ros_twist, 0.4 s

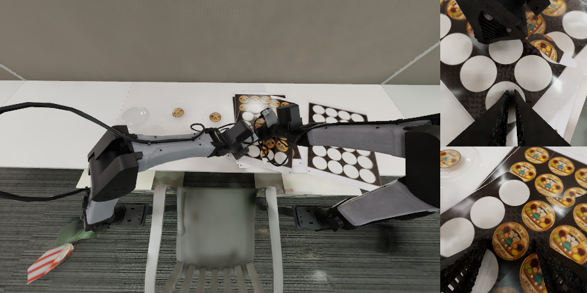R 395 -201 20, 55 35 -76, 53 -85 0, 79. L 288 -105 20, 29 -50 -82, -86 -50 0, 11. Camera 53 2 562, 40 0 -91, 1 -100 0

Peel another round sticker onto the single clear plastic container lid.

right_twist: {linear: {x: 0.001, y: 0.001, z: 0.000}, angular: {x: -0.01, y: 0.00, z: -0.01}}
right_gripper: {position: 0.072}
left_twist: {linear: {x: 0.000, y: 0.000, z: 0.000}, angular: {x: 0.00, y: 0.00, z: 0.00}}
left_gripper: {position: 0.011}
